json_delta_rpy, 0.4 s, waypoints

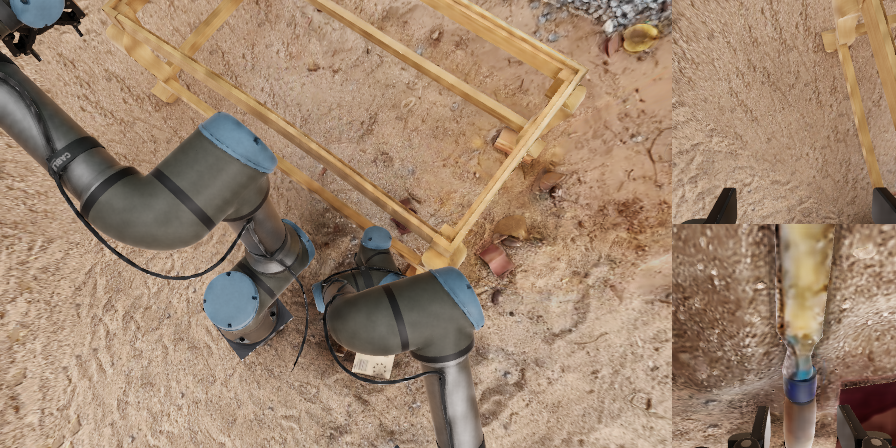R 226 121 62, -44 -27 -86, 53 -85 0, 47. L 57 852 701, 0 12 -99, 100 -4 0, 88. Camera 69 14 1554, 19 22 -96, 76 -65 0

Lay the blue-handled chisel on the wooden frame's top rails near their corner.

{"right": {"position": {"x": -23.4, "y": -15.3, "z": -33.0}, "grip": 0.42}, "left": {"position": {"x": 0.0, "y": -0.1, "z": 0.3}, "rotation": {"roll": 0.0, "pitch": 0.0, "yaw": 0.1}}}
